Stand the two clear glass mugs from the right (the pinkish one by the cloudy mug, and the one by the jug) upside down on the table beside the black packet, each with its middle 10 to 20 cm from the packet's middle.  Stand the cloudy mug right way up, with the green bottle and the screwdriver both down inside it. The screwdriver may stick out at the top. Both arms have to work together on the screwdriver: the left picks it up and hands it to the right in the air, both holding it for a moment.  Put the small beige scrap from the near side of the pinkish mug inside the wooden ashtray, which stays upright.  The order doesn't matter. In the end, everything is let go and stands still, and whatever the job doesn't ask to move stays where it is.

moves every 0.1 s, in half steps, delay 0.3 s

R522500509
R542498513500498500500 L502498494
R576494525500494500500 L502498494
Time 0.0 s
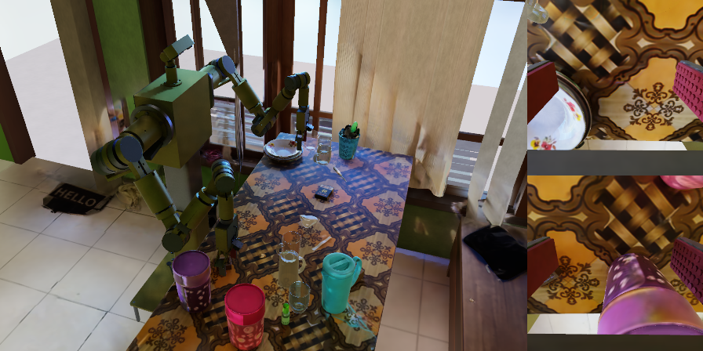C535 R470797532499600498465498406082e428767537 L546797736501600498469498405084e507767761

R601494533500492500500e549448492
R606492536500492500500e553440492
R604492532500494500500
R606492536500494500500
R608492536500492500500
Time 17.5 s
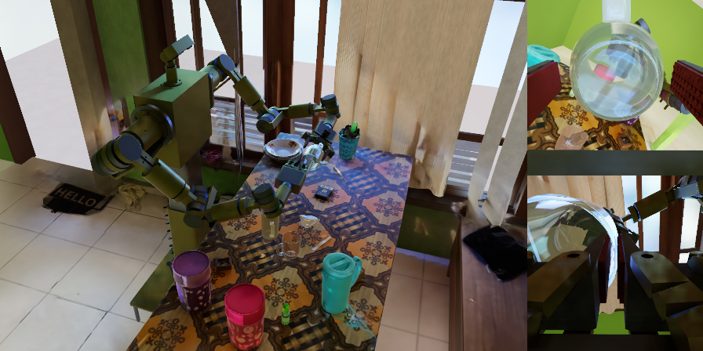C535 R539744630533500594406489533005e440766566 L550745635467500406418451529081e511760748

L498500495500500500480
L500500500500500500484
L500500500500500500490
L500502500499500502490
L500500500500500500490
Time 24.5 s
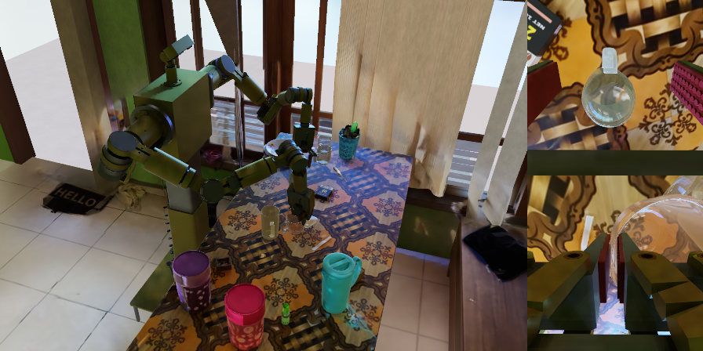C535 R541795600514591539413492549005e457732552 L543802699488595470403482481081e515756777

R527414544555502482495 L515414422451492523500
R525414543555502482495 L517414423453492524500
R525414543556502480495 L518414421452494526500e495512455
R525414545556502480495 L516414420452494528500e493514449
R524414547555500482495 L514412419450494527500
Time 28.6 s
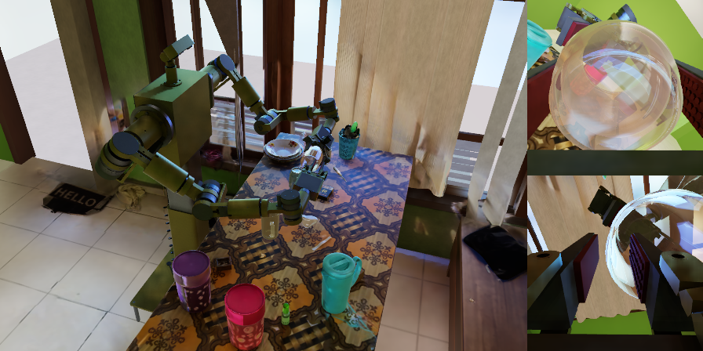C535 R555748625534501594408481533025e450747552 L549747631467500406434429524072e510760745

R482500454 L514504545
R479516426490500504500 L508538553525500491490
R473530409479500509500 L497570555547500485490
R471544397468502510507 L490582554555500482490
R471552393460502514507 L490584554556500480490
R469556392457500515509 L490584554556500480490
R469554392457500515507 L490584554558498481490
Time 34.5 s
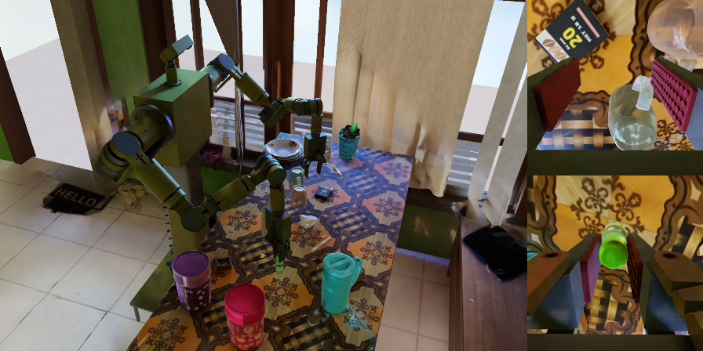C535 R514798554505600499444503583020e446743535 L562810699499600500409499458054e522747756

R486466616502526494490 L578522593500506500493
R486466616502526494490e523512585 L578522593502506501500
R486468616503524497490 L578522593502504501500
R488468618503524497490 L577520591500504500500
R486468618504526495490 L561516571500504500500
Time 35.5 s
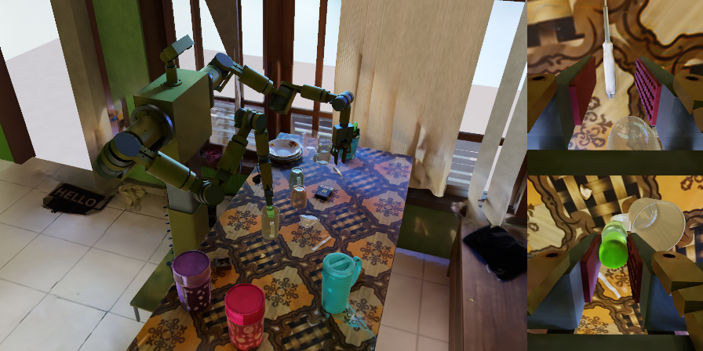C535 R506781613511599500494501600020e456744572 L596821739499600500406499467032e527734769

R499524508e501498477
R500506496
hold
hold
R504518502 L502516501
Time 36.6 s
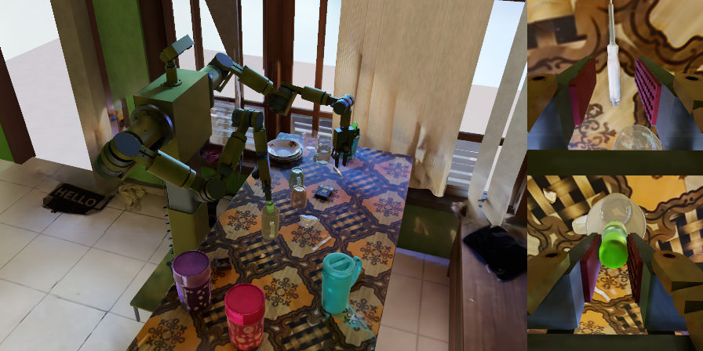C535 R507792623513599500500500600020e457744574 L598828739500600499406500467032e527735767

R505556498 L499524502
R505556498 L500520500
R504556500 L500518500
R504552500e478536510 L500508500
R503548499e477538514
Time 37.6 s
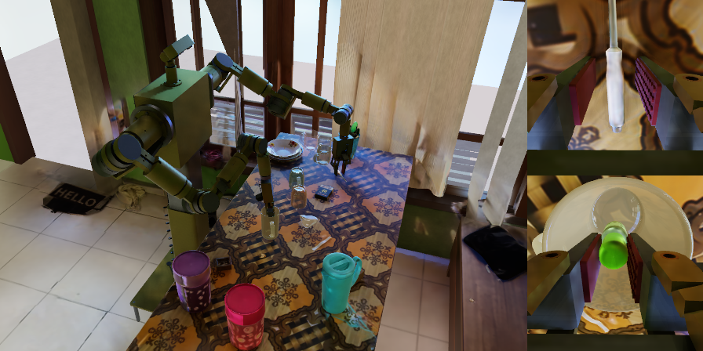C535 R510817623512599500500500600020e450756573 L598838740499600499406499466032e527736762

hold
hold
hold
hold
hold
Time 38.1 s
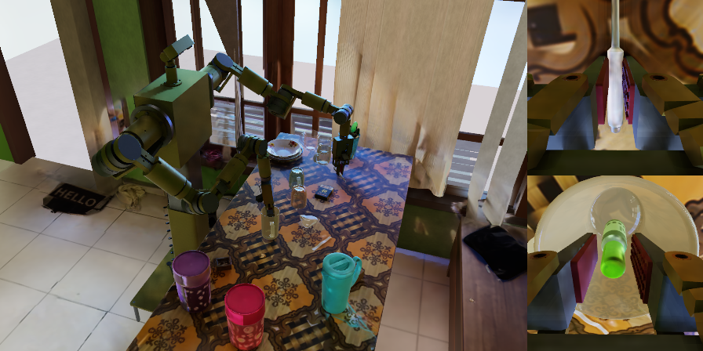C535 R510818623512599500501500600027e450756572 L598838740499600499406499466010e527736763

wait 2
R498476499 L500476500
R496450500 L500452500
R499426502505500498500 L493438475497484501491
R499410502508498497500 L484434450495470502491
R506404500523494492500 L475440420492460503491
R511402500538492488500 L468448400489448506491
R513404495548490483505 L463452396488446508491
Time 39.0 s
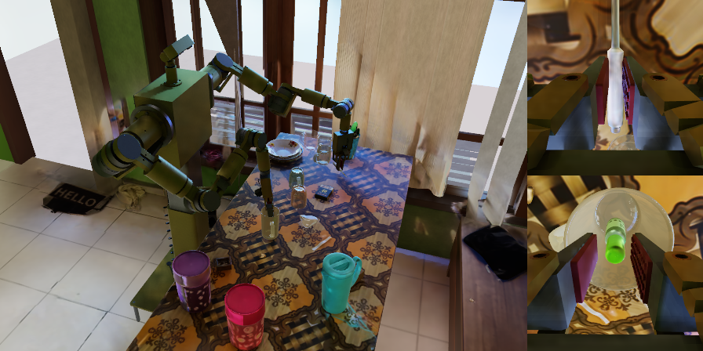C535 R508805623512599502500498600027e451755570 L596826735498600498410498455010e527735764

R518404494555488482505 L462450398490446509491
R516406492557488483506 L455450401490446509491
R516406492556488480500e459528437 L449448403490446509491e487526464
R516406492556490480500e457528447 L442452411490446513491e485528459
R515406489556490480500 L437450411489446515491
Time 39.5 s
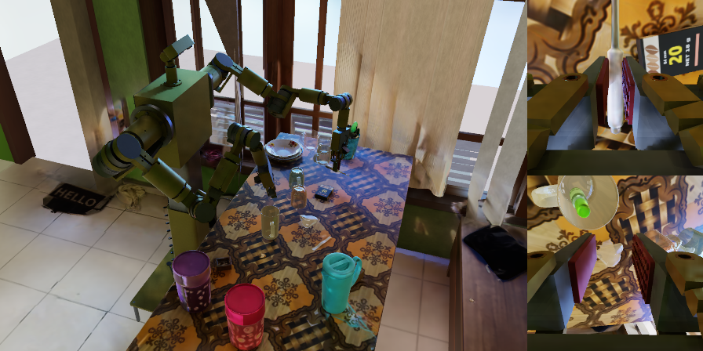C535 R512778623523585547485455588030e446757558 L586812709495599487446487417010e526737757

R512426492544492484500 L431450415492448514491
R509446493532496490500 L425450419491446516491
R505472498518498494500 L423450420492446518491
R501494498 L423450420492448518491
L423448420492448518491
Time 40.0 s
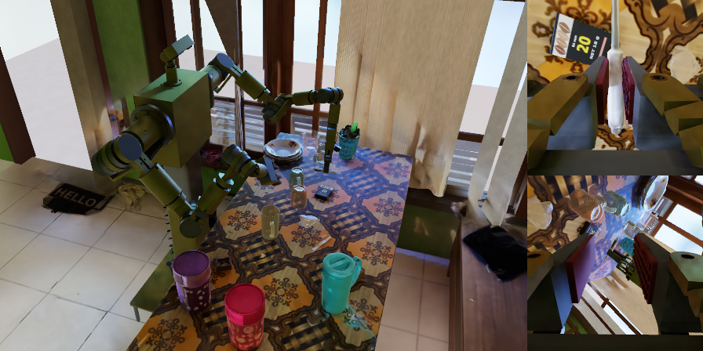C535 R515755623529552581467426559031e438764550 L568798686491597476499476403010e521744747

Re499496487 L422448422493446521491
Re498496484 L422448422494448524491
L421448419494448524491e475504451
L421448419494448526491e476502458
L423450425496450526491
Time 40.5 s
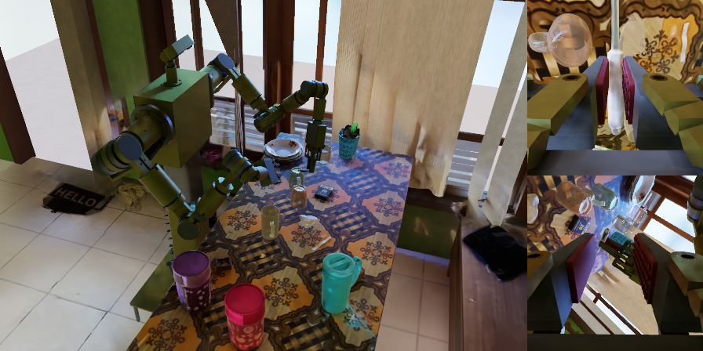C535 R515755622529550582467425557031e437765549 L546783664487593465558478421010e512750730

L421448424496450526491
L420448421495452528491
L437460437497464523491e492492482
L457472458500474515491e508492501
L479486483500488506491
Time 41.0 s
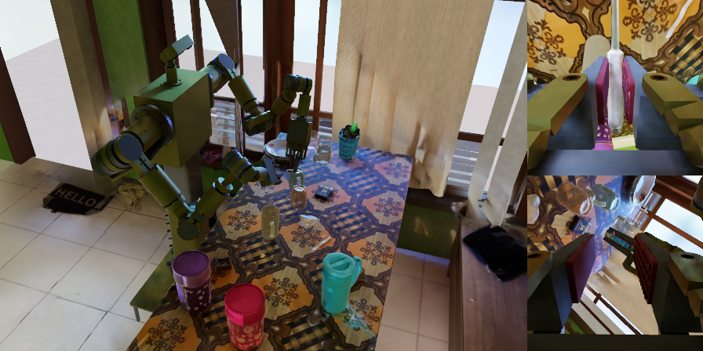C535 R515755622529550582467425557031e437765549 L527771646484588455590494456010e505750719

L495496496
hold
hold
hold
R504510510
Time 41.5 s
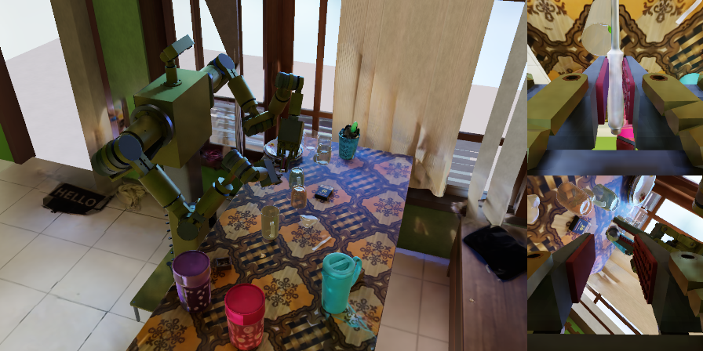C535 R515755622529550582467425557031e437765549 L521767640483587453594500466010e505749717

R507518520
R508520527
R509520530
R510520532
R510520532
R507518529e501500498
R506516526e499498493
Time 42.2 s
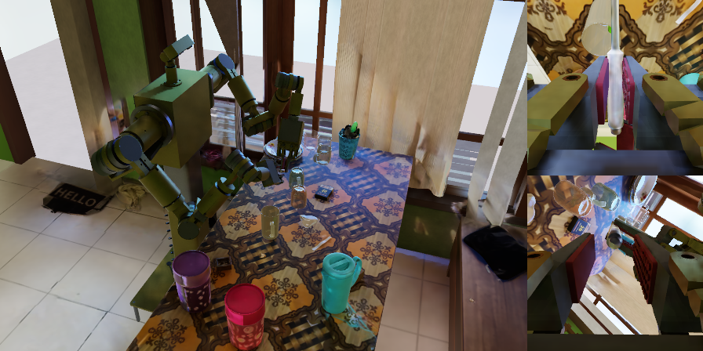C535 R518760628530549582467425557031e436767552 L521767640483587453594500466010e505749717

R504512512497500501475
R501504503499500502475
R500500500500500500482
R500500500500500500495
R500500500500500500495
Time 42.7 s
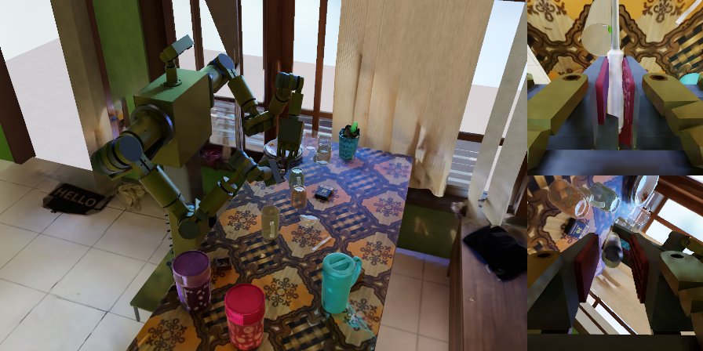C535 R519763634529550582467425558012e436767553 L521767640483587453594500467010e505749717

R500500500500500500495
hold
hold
hold
hold
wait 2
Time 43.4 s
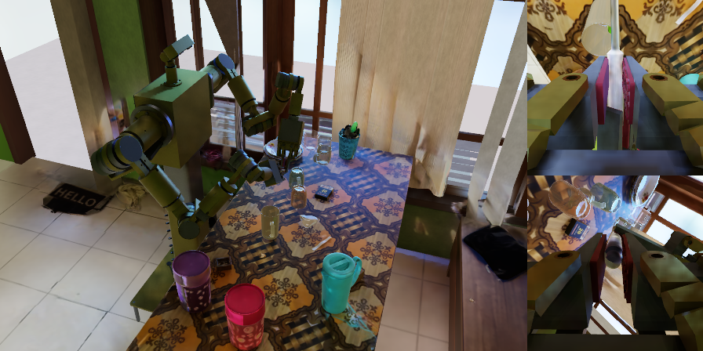C535 R519763634529550582468425558012e436767553 L521767640483587453594500466010e505749717

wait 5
L500500500500498500523
L500500500500498500523
L500500500499500502521
L500500500499500502506
hold
hold
hold
L504478512
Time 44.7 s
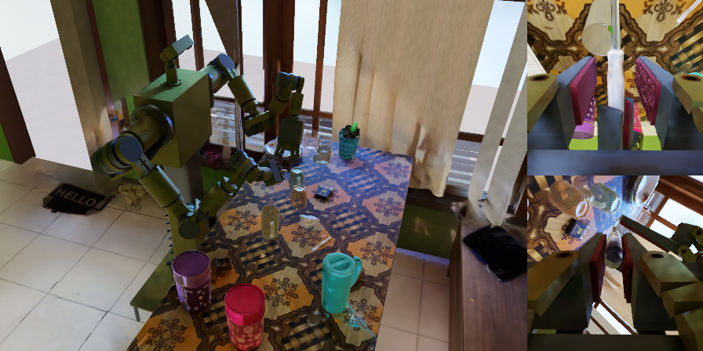C535 R519763634529550582468425558012e437767553 L521767640483586453594500466031e506748718

L508456523
R496504494491502507490 L519444547e542466528
R491510490483502515490 L525442569e551466545
R487514484470506524490e548436479 L539462594
R482520480458508532490e563412483 L542478606
R480520474454508533490 L543486611
R481518477455512531490 L543486611
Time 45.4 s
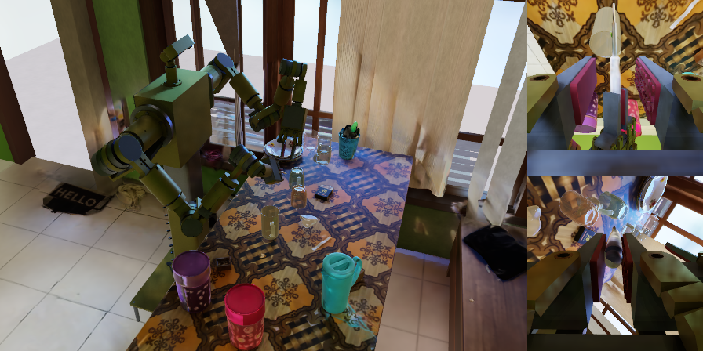C535 R517765632524563574478429567012e442760552 L527755655483586453594500466031e513743725

R481518477453514530490 L535488588e531492567
R480518476453512530490 L526490563e526490558
R481516477452514526490e543400542 L514496534
R481516479451516525490e537400552 L505498509
R484512480462512519490
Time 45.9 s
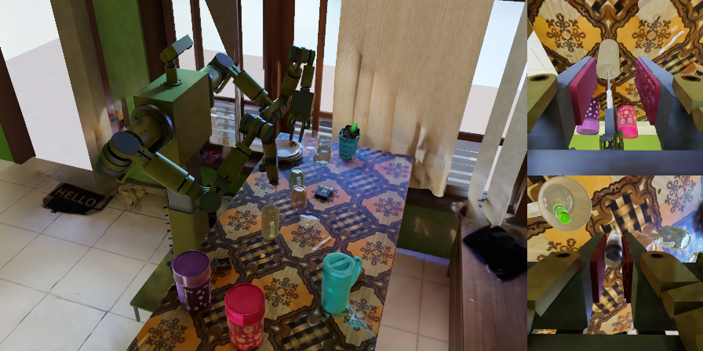C535 R511773625505593537505462593012e457737557 L535753680482586453594501466031e519742738

R489506489474508511490
R495504496487502505490 Le505498513
Le505498513
hold
hold
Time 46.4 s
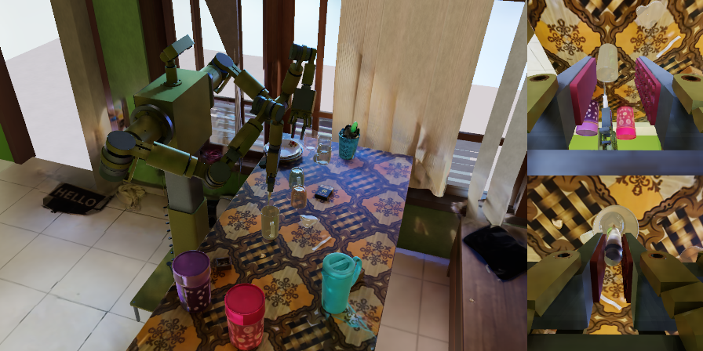C535 R508776621493599508518493598012e463721567 L536752681483586452594500466031e520741741

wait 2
R499518502
R497536503
R494552504
R494560504
R495564502
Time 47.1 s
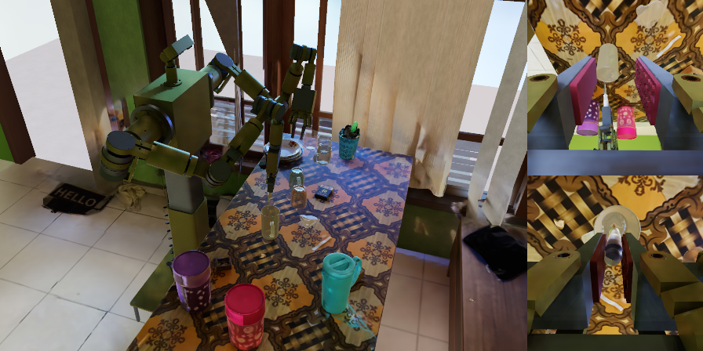C535 R507779621493599508518494598012e463722568 L536752681483586453594500466031e521741742

R494564504
R494564504
R494564504
R494560504
R494556504e485548511
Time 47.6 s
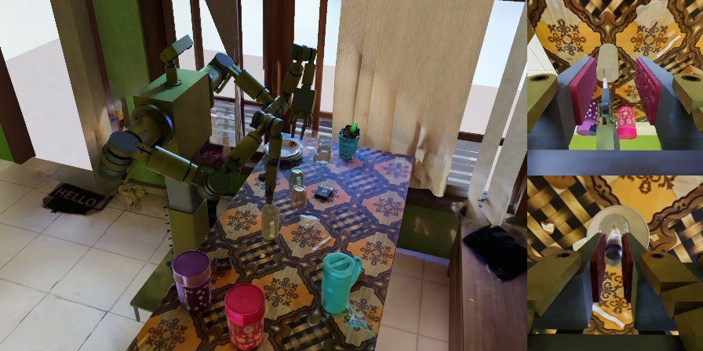C535 R506797622493599508518494598012e460734567 L536752681483586453594500466031e521741742

R495544502e486542514
R493532506
R497516501500500500514
R500506500500500500513
R500502500500500500511
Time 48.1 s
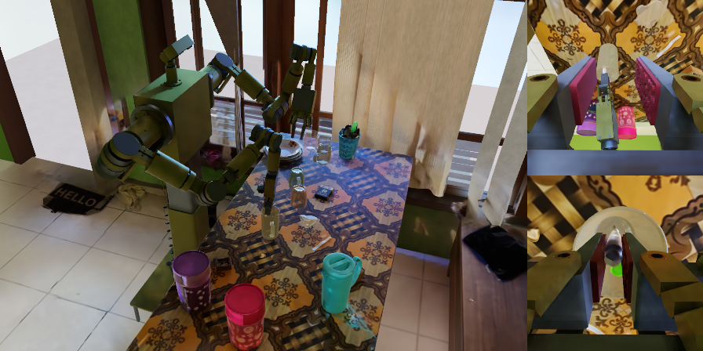C535 R506808623493599508518494598012e458741568 L536752681483586453594500466031e521741742

R500500500500500500505
hold
hold
hold
hold
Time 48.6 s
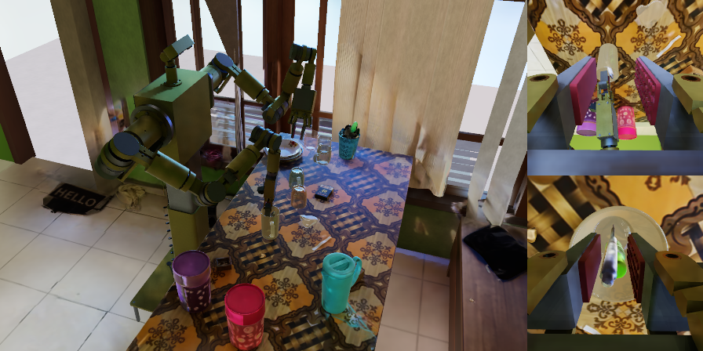C535 R505808623493599508518494598021e457742568 L536752681483586453594500466031e521741742

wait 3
R501478498
R503456497
R505444489500498500505
R502440479499496497505
R496476453498486495518
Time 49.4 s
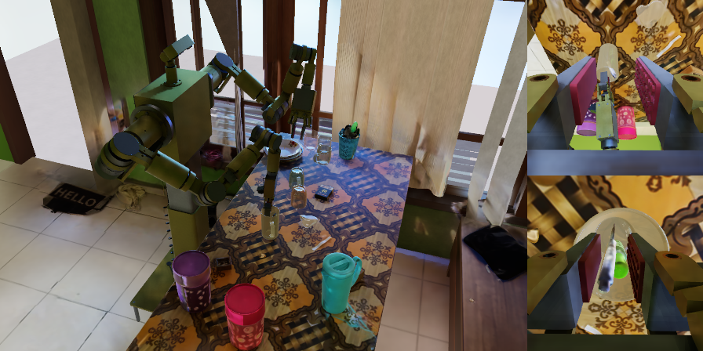C535 R505805622493599508518494598021e458741567 L536752681483586453594500466031e521741742

R487516427496478494516
R481542410494474493526e465554438
R478554402494472493518e454566438
R477562410495474496513
R480564418495476496505
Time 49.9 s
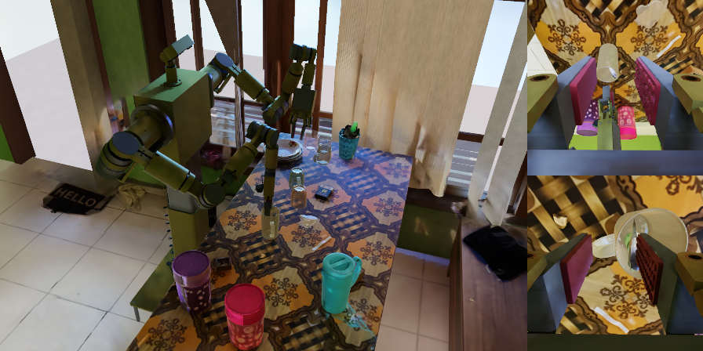C535 R504801608497600504502496600041e455742558 L536752681483586453594500466031e521741742

R486574444495486496500e454562476
R490582468496494498500e456570508
R492572494
R496558498
R498530499
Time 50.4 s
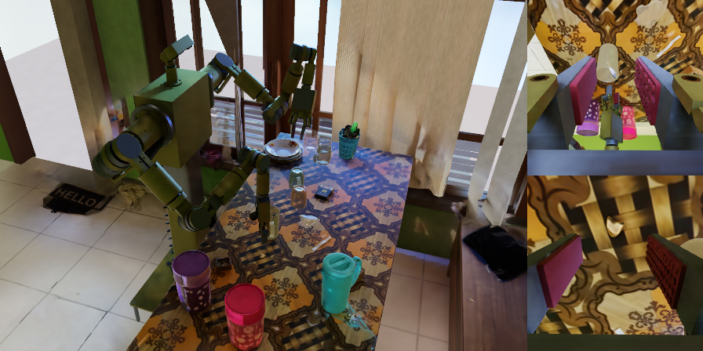C535 R500820591501600499484501599051e445755547 L536752681483586453594500466031e521741742

R498508499e492516514
Re495514513
R498502504
hold
hold
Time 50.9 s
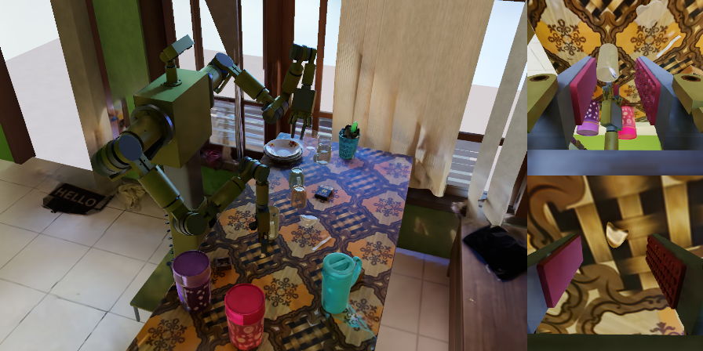C535 R500827591501600500484501599051e441762549 L536752681483586453594500466031e521741742

hold
R499518497
R499536493
R497542492
R498542495e478532521
R497532497e480532526
R496524505
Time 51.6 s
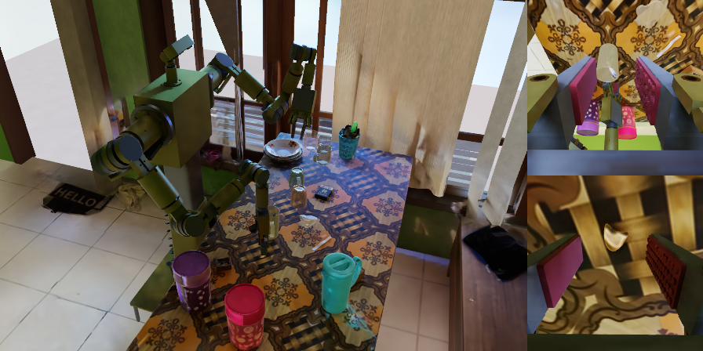C535 R500832590501600500484500599051e439764550 L536752681483586453594500466031e521741742

R499512502502500501495
R498504499500500500495
R501500498500500500495
R500500500500500500490
R500500500500500500490
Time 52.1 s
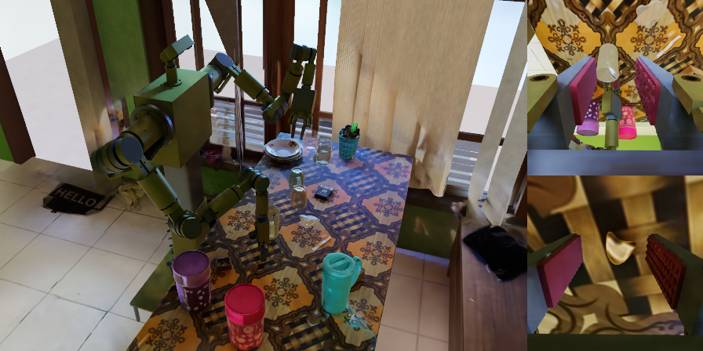C535 R499837589500600500484500599048e436768553 L536752681483586453594500466031e521741742

R500502500500500500490
R500500500500500500490
R500500500500500500490
R500500500500500500490
R500500500500500500490
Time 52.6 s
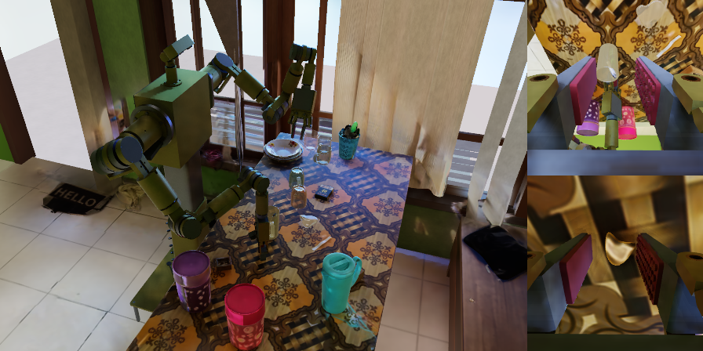C535 R499838589500600500484500599033e436768553 L536752681483586453594500466031e521741742

R500500500500500500490
R500500500500500500490
R500500500500500500490
R500500500500500500495
R500500500500500500495
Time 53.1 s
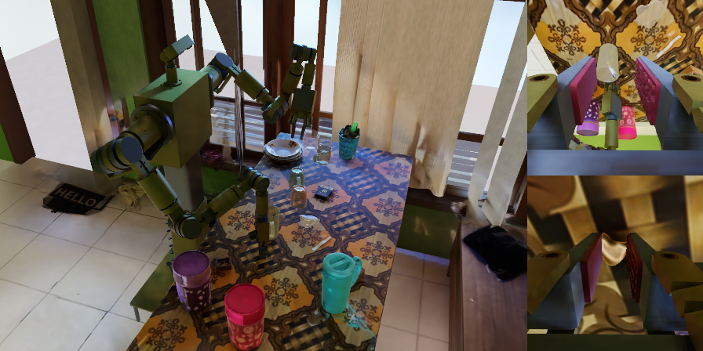C535 R499838589500600500484500599020e436768553 L536752681483586453594500466031e521741742

R500500500500500500495
R500500500500500500505
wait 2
R500478500
R503456499
R543454485500502489500
R578462474500506480500e511490500
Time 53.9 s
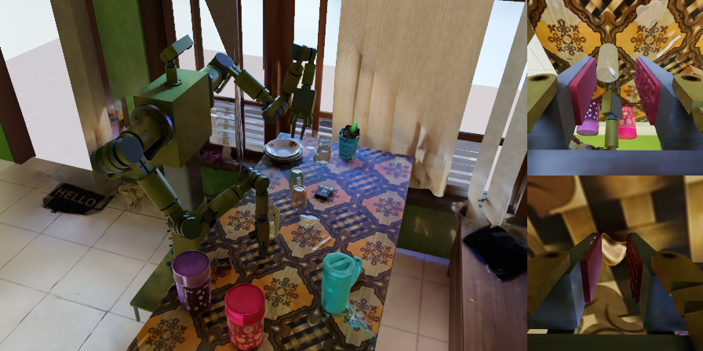C535 R499837589500600500483500599019e437768553 L536752681483586453594500466031e521741742

R596470462499508476500e508492501
R605476461501510472500
R608478458499510471500
R607478456498510473505
R607478456501510472500
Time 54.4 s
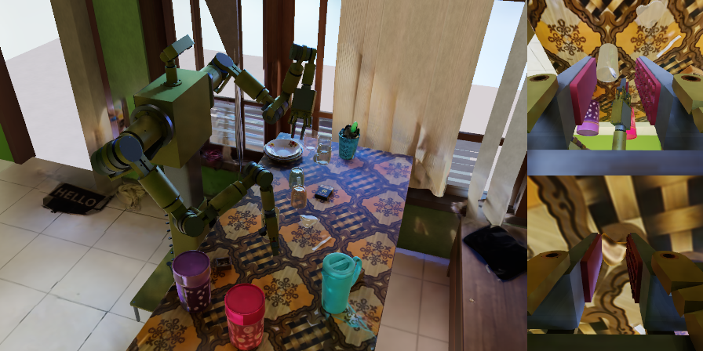C535 R519827583518598500489502599015e439765552 L536752681483586453594500466031e521741742

R606478458503508473500
R500500500500500500500
R500500500500500500500
R528496494501500492500
R513496490
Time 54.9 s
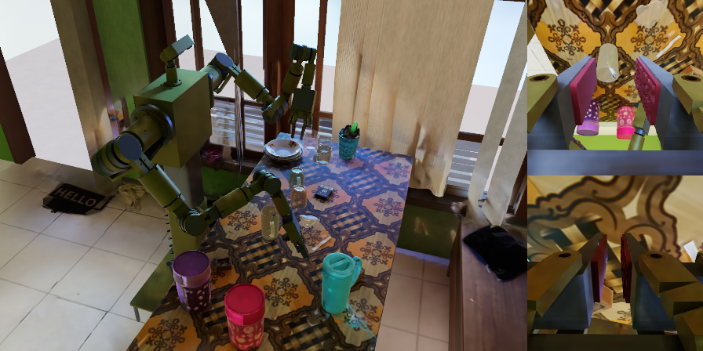C535 R540822574535594498496504600011e441762550 L536752681483586453594500466031e521741742

hold
hold
hold
R482506508502502512515
R463510517502504520515
R437512532502504536540
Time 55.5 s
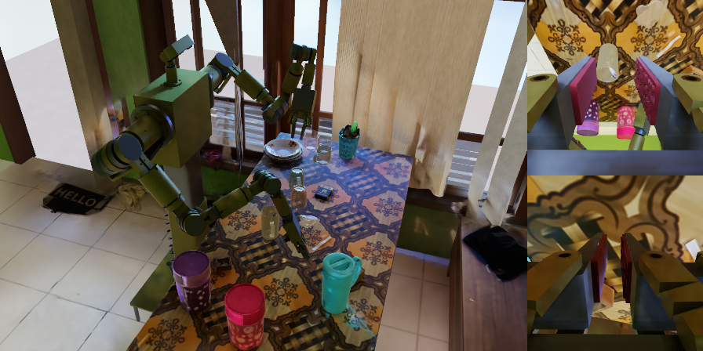C535 R543822574538592499497503600011e442761551 L536752681483586453594500466031e521741742

R412518539503506549533
R433510535503506540523
R455506525502504527507
R479502513501500513500
R496500505e506488496
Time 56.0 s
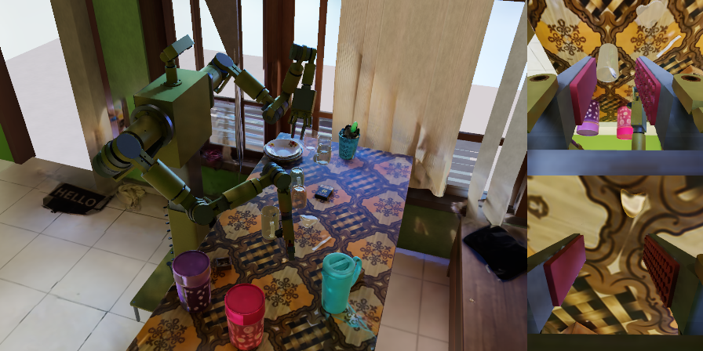C535 R526827580506600499500501600052e449754557 L536752681483586453594500466031e521741742

Re501494492
hold
hold
hold
R500502500500482500500
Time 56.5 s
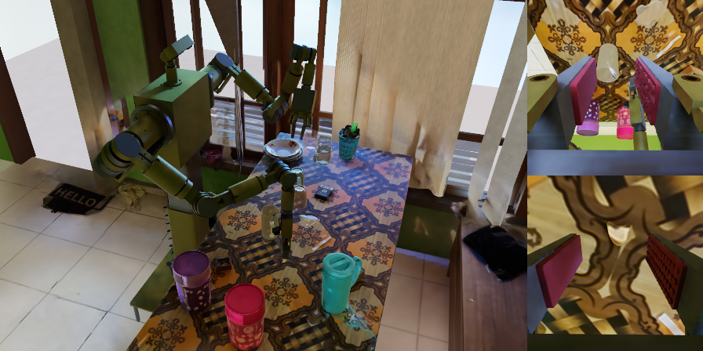C535 R522827582500600500500500600052e452750559 L536752681483586453594500466031e521741742

R500506500500464500500
R500510500500452500500
R500512500500444500500
R501512498500442500500
R501510498500442500500
R498510499500442500500
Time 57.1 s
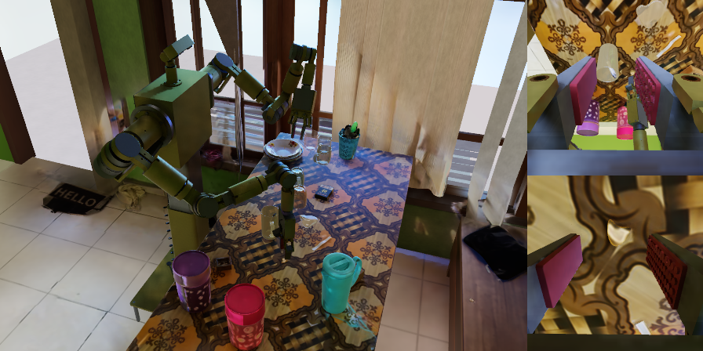C535 R523829583500600500465500594052e452749558 L536752681483586453594500466031e521741742

R498512499500442500500
R501512498500442500500
R501512498500442500500
R500512500500446500500
R498512499500450500500
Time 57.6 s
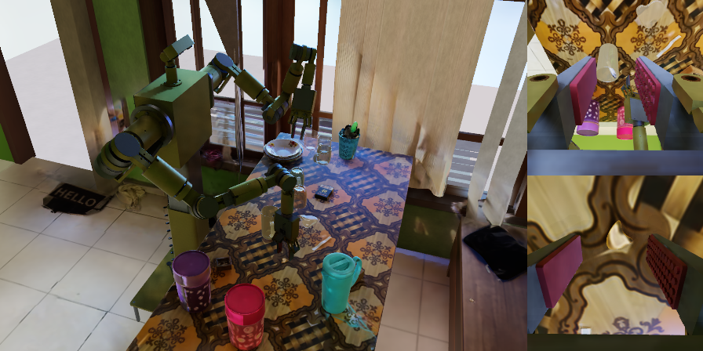C535 R523832583500600501420500560052e452748555 L536752681483586453594500466031e521741742

R499514497500464500500e496514509
R501518498500478500500e494518515
R498520506500490500500
R497518501
R499512502500500500495
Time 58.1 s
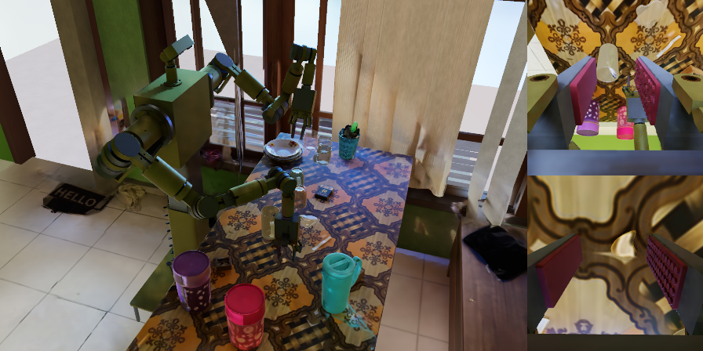C535 R523835582500600500403500523052e452748555 L536752681483586453594500466031e521741742

R500504500500500500495
R500500500500500500495
R500500500500500500490
R500500500500500500490
R500500500500500500490
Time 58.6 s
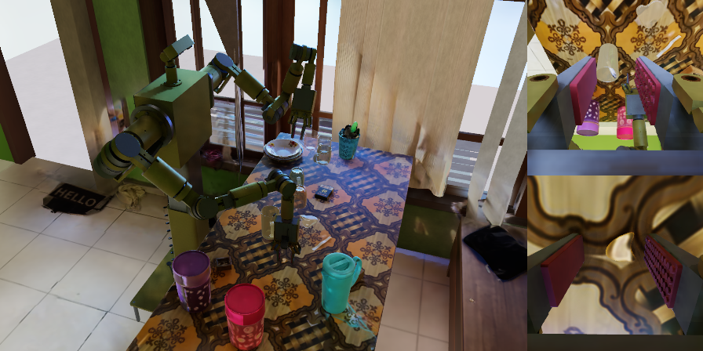C535 R523837583500600500403500523046e452749556 L536752681483586453594500466031e521741742

R500500500500500500490
R500500500500502500490
R500500500500500500490
R500500500500500500490
R500500500500500500490
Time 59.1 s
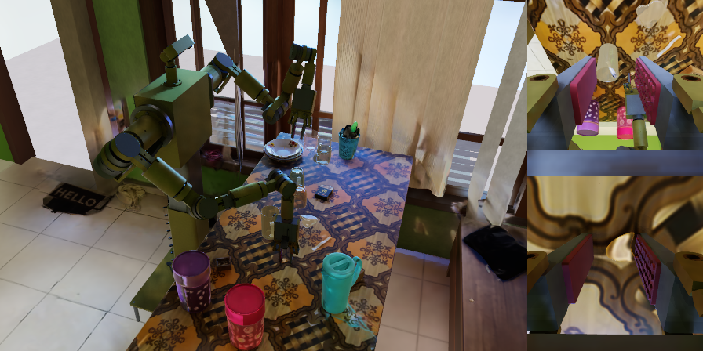C535 R523837583501600500403500523027e452749556 L536752681483586453594500466031e521741742

R500500500500500500490
R500500500500500500492
R500500500500500500493
R500500500500500500494
R500500500500500500495
